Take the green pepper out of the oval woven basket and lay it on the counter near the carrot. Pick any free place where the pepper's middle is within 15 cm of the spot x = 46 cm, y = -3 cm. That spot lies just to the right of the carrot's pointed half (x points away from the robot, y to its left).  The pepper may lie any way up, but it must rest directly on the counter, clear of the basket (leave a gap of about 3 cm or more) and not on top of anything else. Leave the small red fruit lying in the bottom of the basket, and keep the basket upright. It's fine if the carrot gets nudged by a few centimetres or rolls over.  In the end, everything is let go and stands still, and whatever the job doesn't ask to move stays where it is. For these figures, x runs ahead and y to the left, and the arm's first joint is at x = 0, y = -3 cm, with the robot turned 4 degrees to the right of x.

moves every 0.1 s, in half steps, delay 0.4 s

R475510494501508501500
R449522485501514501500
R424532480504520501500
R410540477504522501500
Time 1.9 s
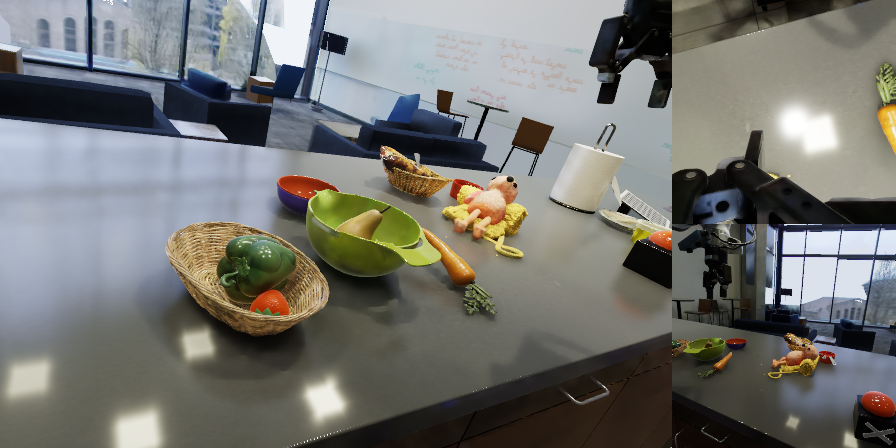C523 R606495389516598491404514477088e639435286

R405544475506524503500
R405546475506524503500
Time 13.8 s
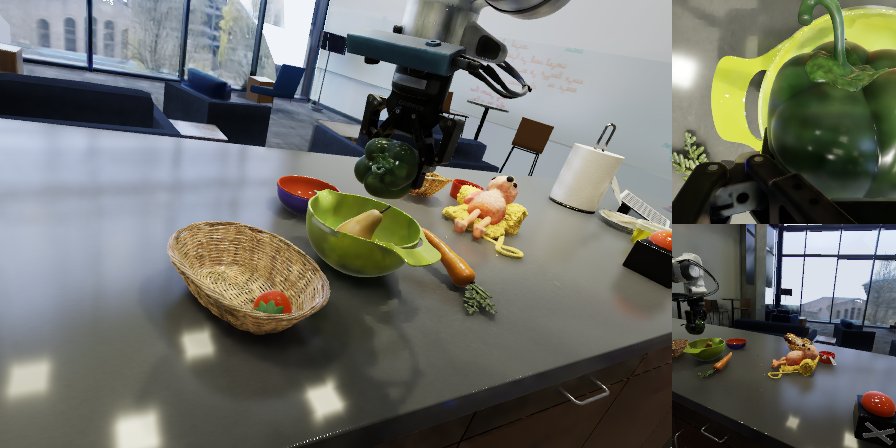C523 R534536387502600502426500567073e619432311

R559494529497494503490
R568494537497494503490
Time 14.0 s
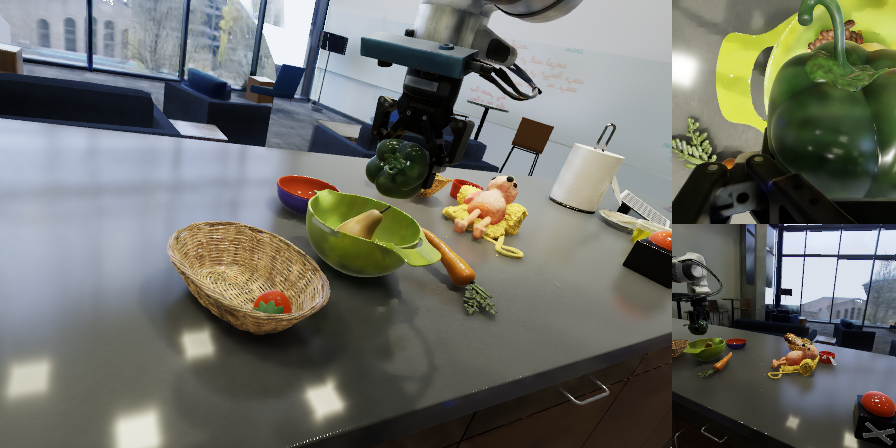C523 R539536390502600501425501567073e620432310

R551494529496494504490
R553494532496494504490
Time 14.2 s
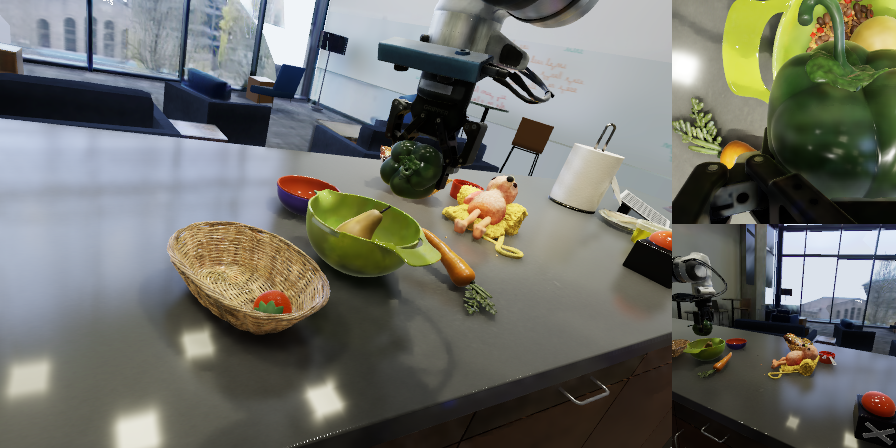C523 R543536392502600501426501567073e621432310

R556494534496494504490
R565494540497494503490
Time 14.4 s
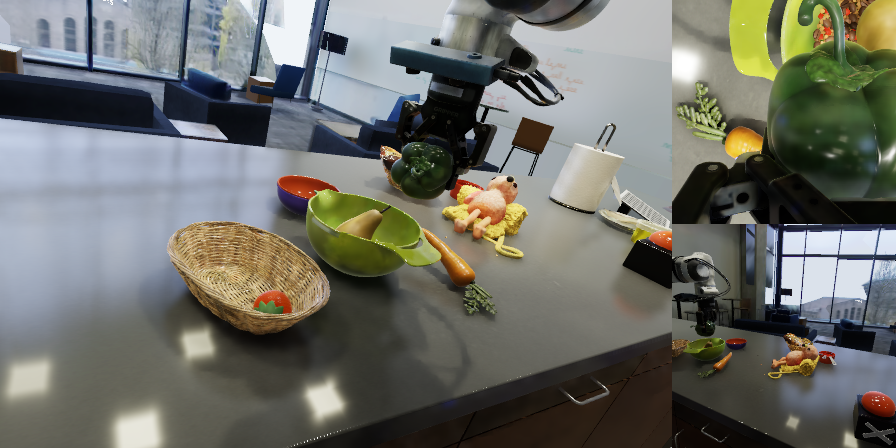C523 R550536396503600501426501567073e622432309

R551494532497494503490
R552496533497492503490
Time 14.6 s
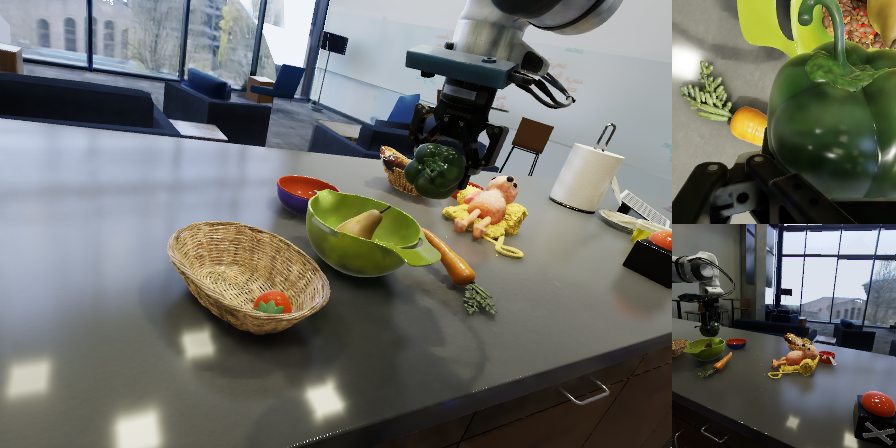C523 R553536398502600501426501567073e622432308

R558496536497492503490
R568498543499492501490
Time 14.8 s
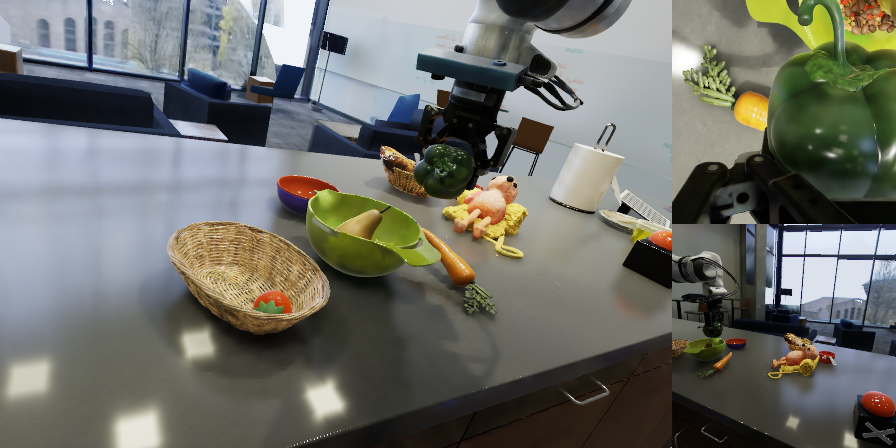C523 R558536401502600501426501567073e623432308

R555498536499494501490
R556504537499494501490
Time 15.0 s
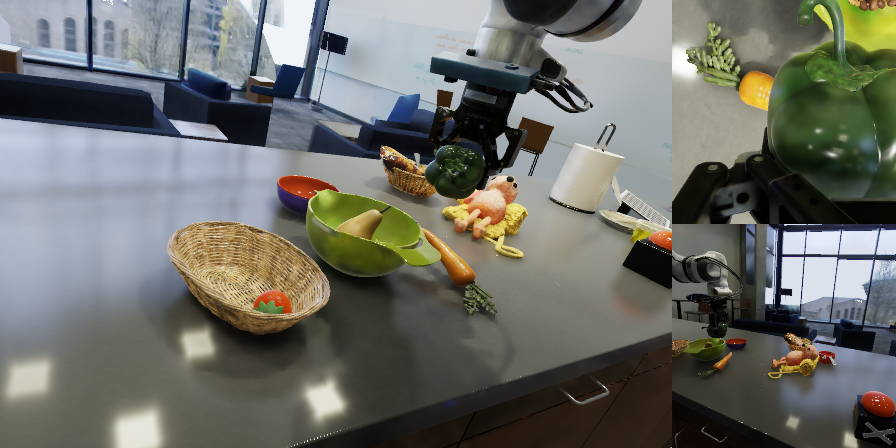C523 R563536404502600501426501567073e624432308

R559512540500492500490
R567520549500492500490
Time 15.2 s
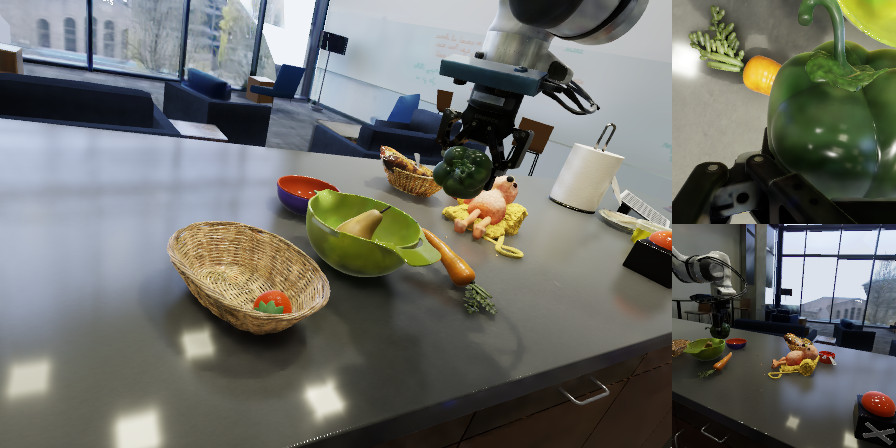C523 R567536407501600500426501567073e624432309

R552518541500492500490
R546534541499492501490
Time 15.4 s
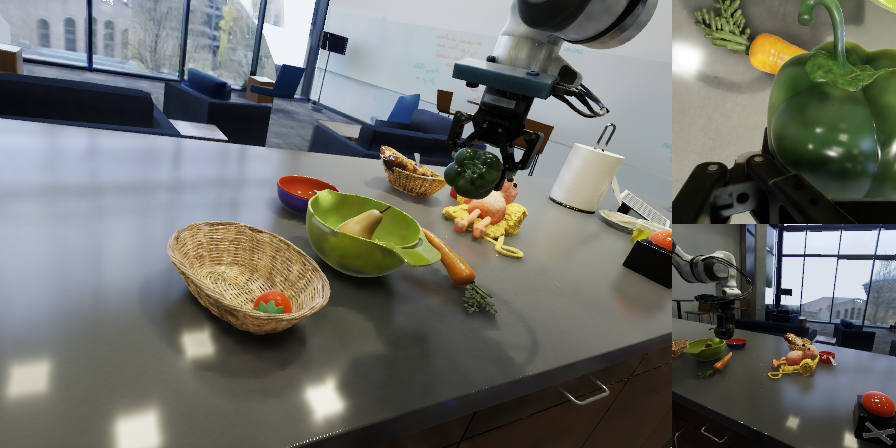C523 R573536410501600500426501567073e625432309

R543548544499492501490
R549562547500492500490
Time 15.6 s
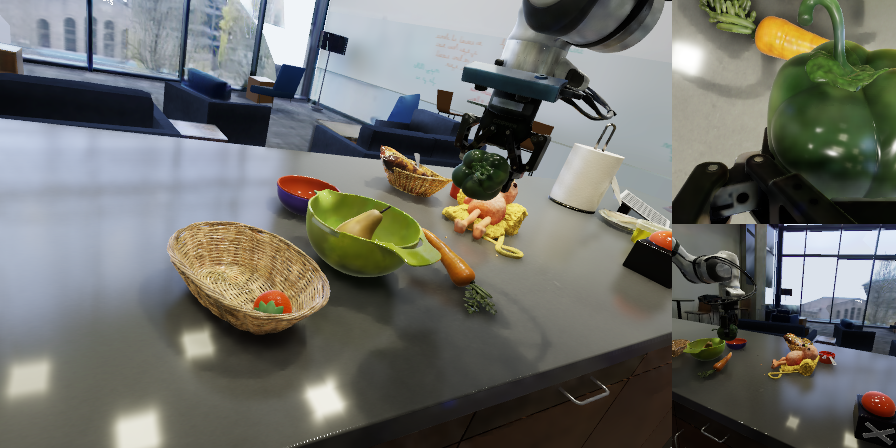C523 R579537413501600500426501567073e625432310

R536554540499492499490
R529564536497492500490
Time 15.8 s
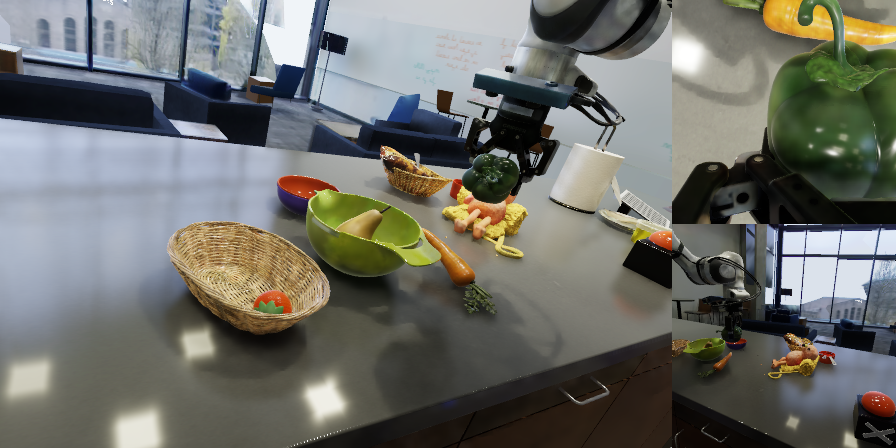C523 R582538414501600500426501567073e625432310

R521574533499492501490
R521586533499492501490
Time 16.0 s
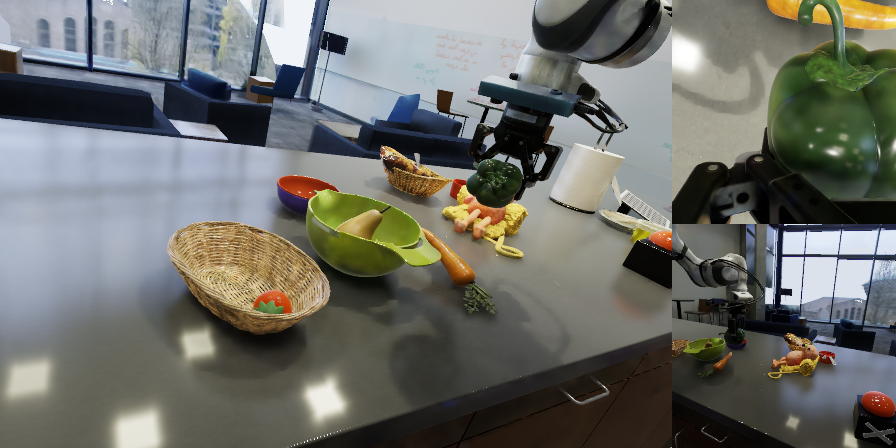C523 R586541417501600501426500567073e626432312

R517572526499492501490
R510572521497494500490
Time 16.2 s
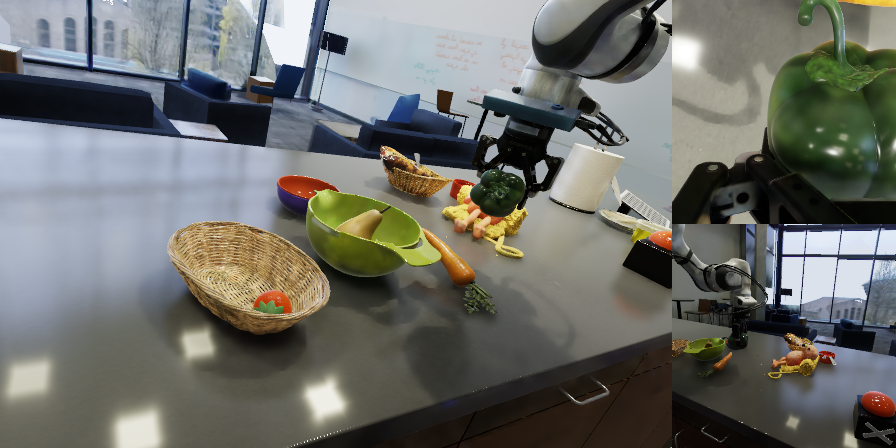C523 R590545419501600500426501567073e625432315

R504568518500494500490
R500566517500492500490
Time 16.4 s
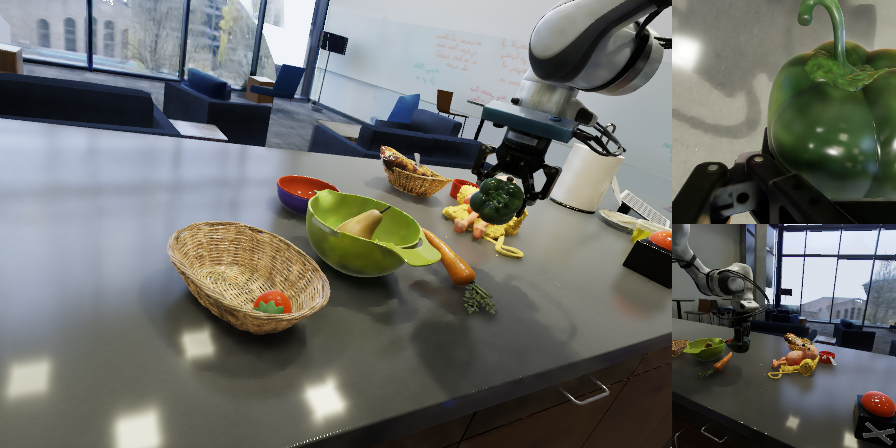C523 R592551421501600501426500567073e625432319

R500562514500494500490
R500546514
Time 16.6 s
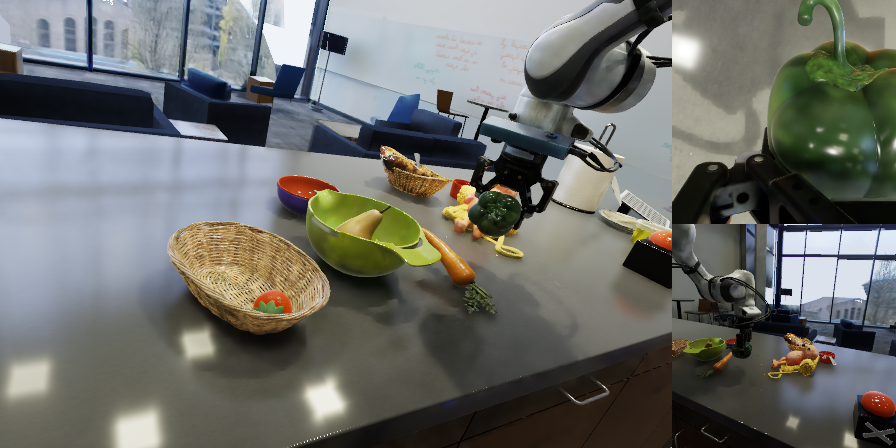C523 R593556421501600500426500567073e625432322

R498538516
R498532516
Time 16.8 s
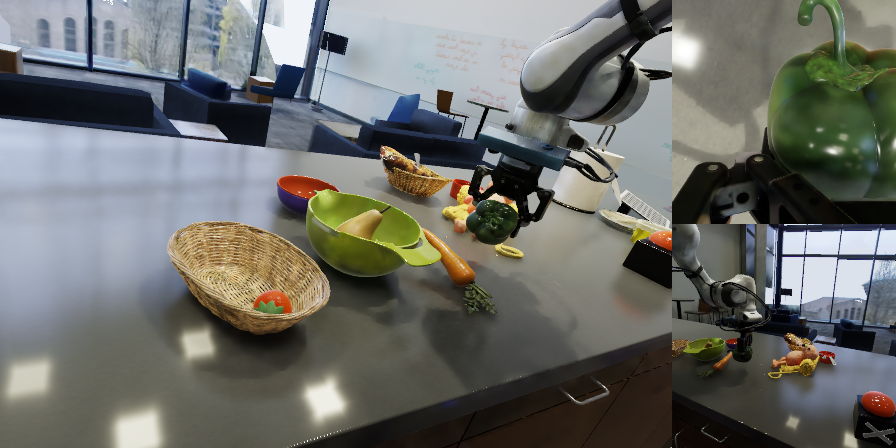C523 R594560422501600500426500567073e624433325

R497530514
R498530513
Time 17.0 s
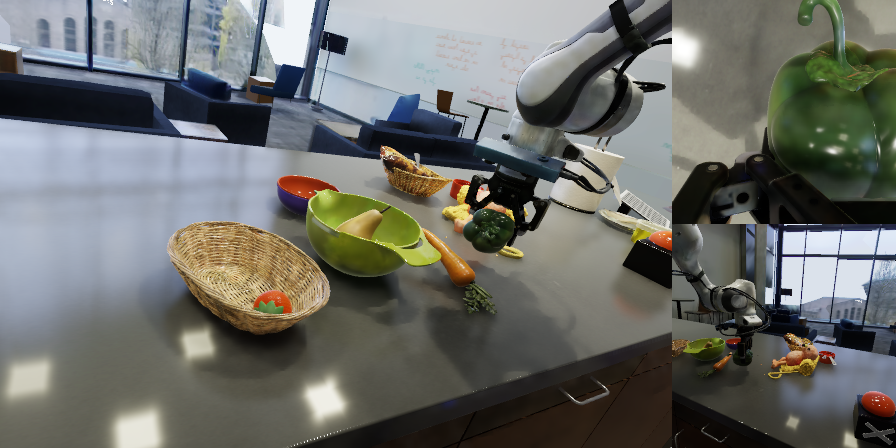C523 R594564422501600500425500566073e624434328

R498528513
R498528513
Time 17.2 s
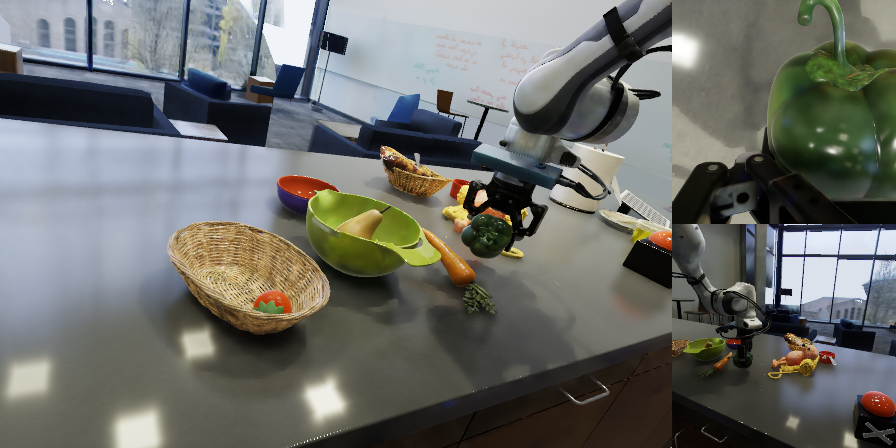C523 R594567422501600500425500566073e624434330

R497528511
R497522511
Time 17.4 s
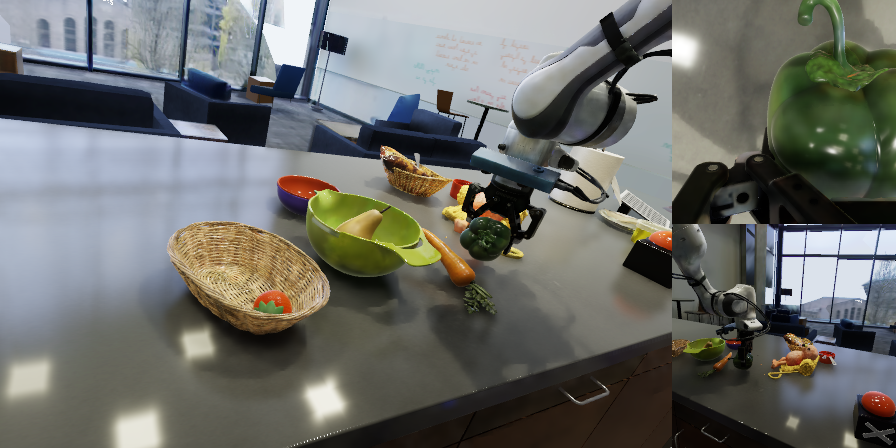C523 R594569422501600500425500566073e624434331

R497518511
R497512511
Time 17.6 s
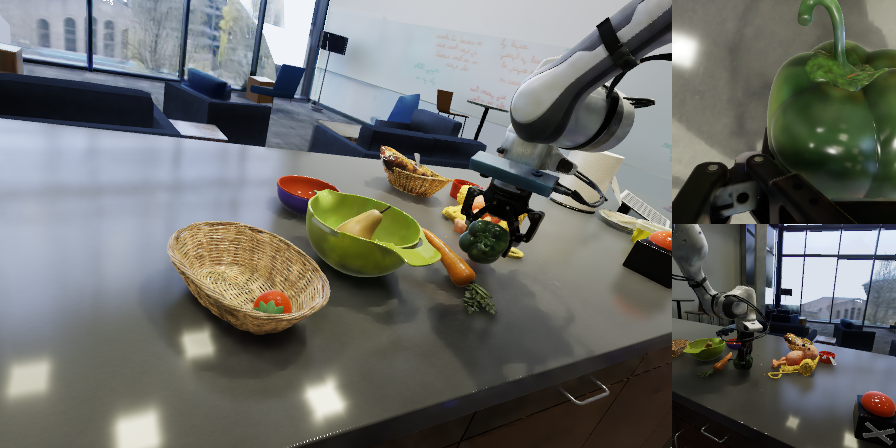C523 R594570422501600500425500566073e623435332

R497508511
R497508511
